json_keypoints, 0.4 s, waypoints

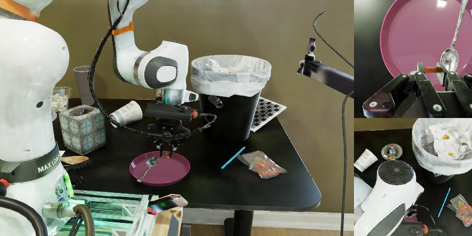R 361 -224 48, -11 7 -99, -1 100 7, 27. Camera -532 -370 562, 91 11 -40, 13 -99 0
{"arm": {"points": [374.1, -231.8, 167.0, 361.6, -246.9, 46.4, 361.0, -200.4, 49.6]}}

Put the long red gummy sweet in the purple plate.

{"arm": {"points": [365.7, -236.5, 155.4, 355.2, -246.9, 35.0, 355.3, -211.4, 37.2]}}
